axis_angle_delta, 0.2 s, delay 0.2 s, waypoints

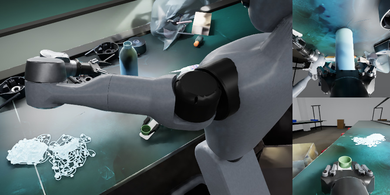R 261 173 23, -24 93 -29, 97 25 1, 41. L 528 167 159, -3 -91 -42, 100 -3 0, 89. Camera -267 507 849, 59 -38 -71, -54 -84 0

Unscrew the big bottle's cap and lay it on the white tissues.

right position: -0.2 0.0 -0.4; rotation: 0.33 0.46 0.83 0.3; gripper: 0.0
left position: 0.0 0.0 0.0; rotation: 0.43 0.04 -0.90 0.3; gripper: 9.0
